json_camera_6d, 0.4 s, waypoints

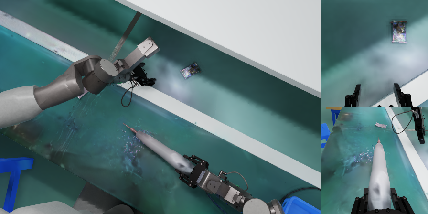R 72 180 917, -72 -36 59, 53 -84 13, 43. L -46 -119 1026, 48 -12 87, 56 81 -20, 63. Camera 1019, 0 -24 -97
{"right": {"position": [0.072, 0.180, 0.917], "rotation": [-0.448, -0.407, -0.796, 0.526, -0.840, 0.134], "gripper": 0.043}, "left": {"position": [-0.046, -0.119, 1.026], "rotation": [0.677, -0.582, -0.451, 0.558, 0.805, -0.201], "gripper": 0.063}}

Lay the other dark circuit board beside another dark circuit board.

{"right": {"position": [0.030, 0.221, 0.911], "rotation": [-0.413, -0.406, -0.815, 0.473, -0.861, 0.189], "gripper": 0.000}, "left": {"position": [0.009, -0.127, 1.033], "rotation": [0.693, -0.558, -0.456, 0.527, 0.824, -0.207], "gripper": 0.064}}
